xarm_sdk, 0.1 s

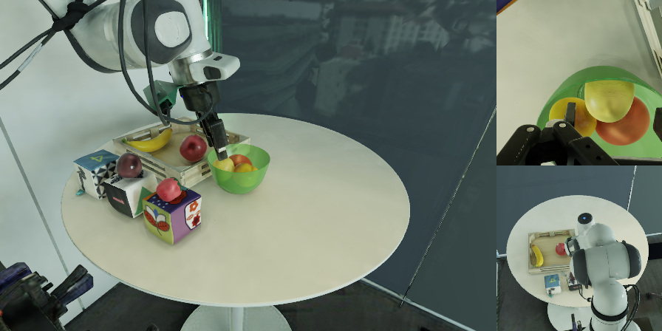R 587 -47 112, 21 -13 -97, 53 85 0, 72. Camera 156 -412 387, 73 48 -49, 56 -83 3
arm.set_servo_cartesian([586.5, -46.8, 111.8, 179.8, 14.4, 147.9])
arm.set_gripper_position(688)

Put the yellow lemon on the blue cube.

arm.set_servo_cartesian([602.0, -50.6, 86.6, 180.4, 14.5, 147.5])
arm.set_gripper_position(686)
